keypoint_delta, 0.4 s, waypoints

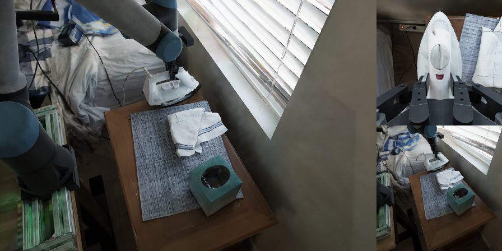R -69 647 756, 1 100 -2, 39 -3 -92, 32. Camera 788, 0 79 61, 100 0 0

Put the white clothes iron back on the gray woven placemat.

R500517500512499470487501528
